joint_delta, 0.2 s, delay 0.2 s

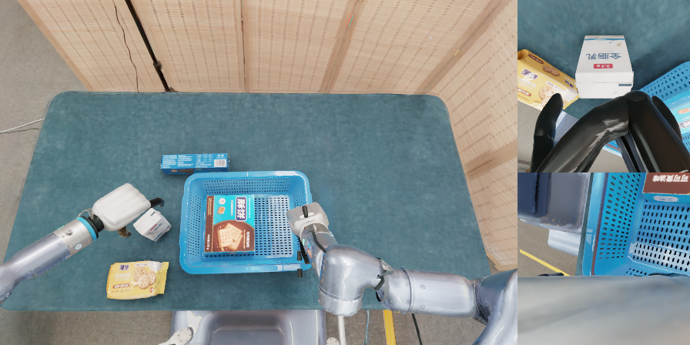R joints 62 -80 55 -114 50 80 -109, 334 -131 142, -51 12 -85, 85 22 -47, 92, tips -25 76 134, -32 152 135, -34 78 85, -46 79 69, -62 78 62. L joints -6 -81 -71 -91 56 -26 75, 385 270 129, -23 -25 -94, 74 -67 0, 92, tips 27 76 133, 37 154 133, 37 79 83, 48 81 66, 63 82 57. Camera 230 -16 856, 38 -1 -93, 3 -100 2

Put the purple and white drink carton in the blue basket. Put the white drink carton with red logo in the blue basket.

R376585495397465354351507t500500500i500500500 L500500500500500500500506t500500500i500500500m500500500
